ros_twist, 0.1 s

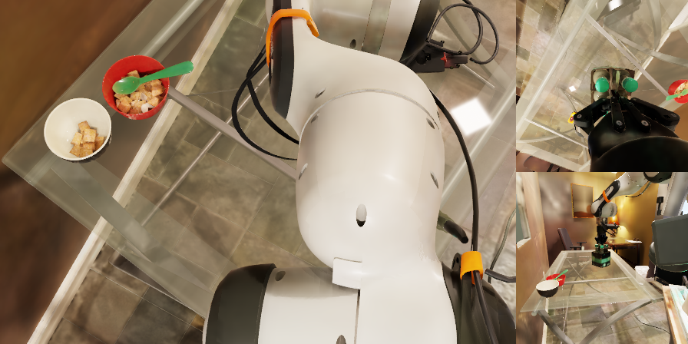R 569 -344 197, 0 0 -100, 38 92 0, 3. Camera 187 4 1072, 31 -15 -94, -43 -90 0

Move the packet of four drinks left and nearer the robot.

twist: {linear: {x: -0.023, y: 0.223, z: 0.003}, angular: {x: 0.00, y: 0.00, z: 0.00}}
gripper: {position: 0.000}
